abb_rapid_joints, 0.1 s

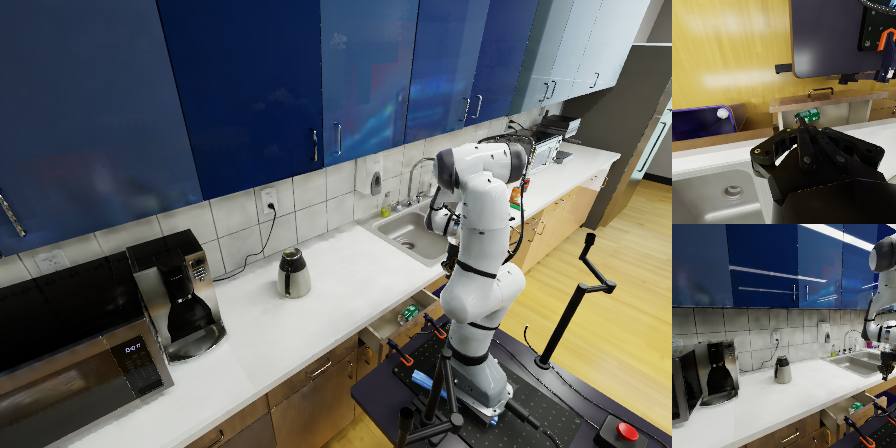R joints -9 14 -40 -146 27 148 -69, 267 -328 107, -1 12 -99, 8 99 12, 0. Camera -247 695 994, 67 -54 -52, -63 -78 0
MoveAbsJ [-8.9,14.0,-40.2,-145.5,26.7,148.4,-69.5], vmax, fine, tool0;
g_MoveTo 0.0;

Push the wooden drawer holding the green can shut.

MoveAbsJ [-18.6,24.2,-33.4,-139.0,39.2,142.3,-77.9], vmax, fine, tool0;
g_MoveTo 0.2;
